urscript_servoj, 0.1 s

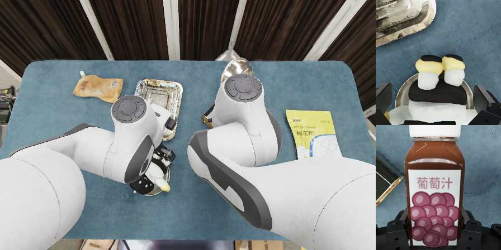R joints -1 3 18 -141 -3 144 59, 465 -112 152, 2 -1 -100, -100 -9 -2, 45. L joints -20 6 1 -147 -5 153 -33, 430 96 104, 1 -4 -100, -46 -89 3, 85. Camera 228 -14 854, 37 1 -93, 5 -100 1
servoj([-0.0208, 0.0517, 0.3206, -2.4530, -0.0576, 2.5170, 1.0377]) # right
rq_move(119) # right
servoj([-0.3516, 0.0961, 0.0136, -2.5653, -0.0813, 2.6785, -0.5721]) # left
rq_move(0) # left

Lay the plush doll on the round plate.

servoj([0.0271, 0.2795, 0.3707, -2.1668, -0.1292, 2.3994, 0.7837]) # right
rq_move(238) # right
servoj([-0.2620, -0.1879, 0.0896, -2.7227, -0.0016, 2.5394, -0.4722]) # left
